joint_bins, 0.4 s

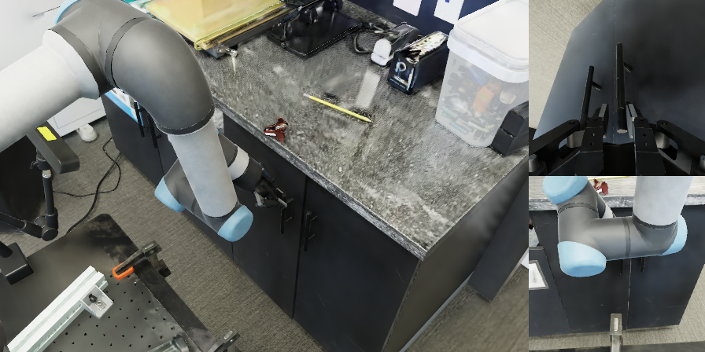R joints -171 -7 86 -199 -117 -142, 680 129 239, 51 -38 -77, 59 81 0, 22. Camera 156 -459 1179, 43 52 -74, 78 -63 0

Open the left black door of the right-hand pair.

131 121 137 141 125 150 65
